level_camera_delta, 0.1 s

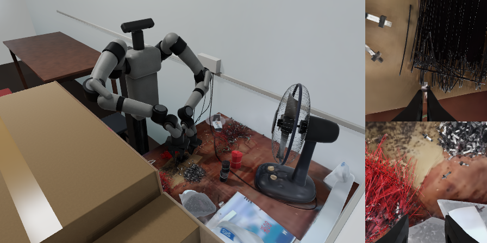R -23 778 849, 0 100 0, 98 0 -21, 30. L 47 921 1038, 0 100 0, -79 0 61, 4. Camera 942, 0 56 83, 100 0 0

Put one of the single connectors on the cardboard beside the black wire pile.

R500500500500500500501 L503502503500499500513
